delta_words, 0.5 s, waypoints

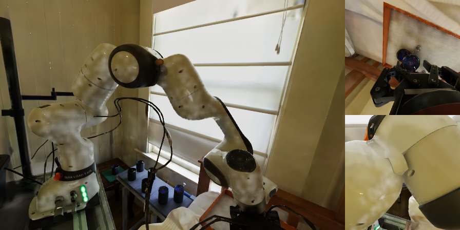R 335 480 396, 43 88 21, -86 33 39, 80. Camera 556, 2 22 97, 100 -7 0

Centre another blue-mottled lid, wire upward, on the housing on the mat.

R down 1 ccw 1 close 40
